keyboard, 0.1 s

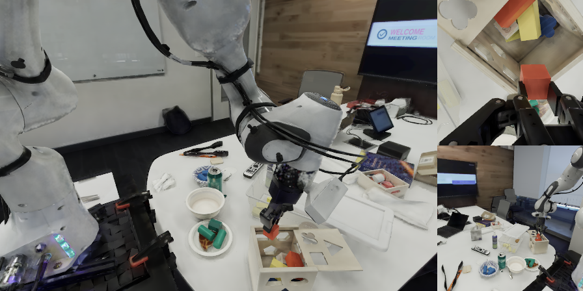R 137 438 399, -12 99 9, -70 -2 -71, 28. Camera 636, 0 46 89, 100 0 0

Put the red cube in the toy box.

> d2 s2 x28
